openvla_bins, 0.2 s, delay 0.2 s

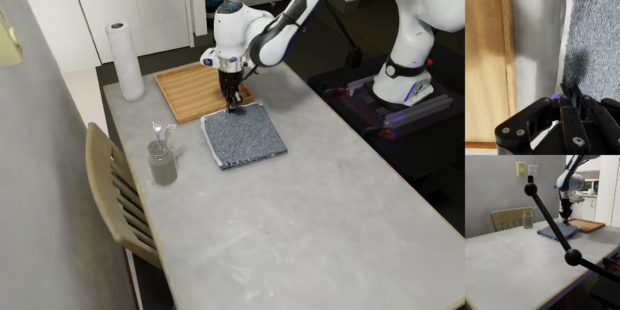R -5 -159 1099, 0 66 75, 43 68 -59, 9. Camera 803, 0 -66 -75

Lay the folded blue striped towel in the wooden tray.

128 128 128 128 128 128 0
